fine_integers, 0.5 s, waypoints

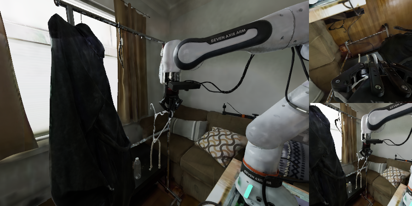R 328 258 694, 3 -4 -100, 25 97 -3, 6. Camera -32 646 862, 78 -60 -19, -61 -79 0
32768,25780,69447,3935,30835,-514,575

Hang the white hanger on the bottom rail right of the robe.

36059,25014,47484,4296,30407,-172,0
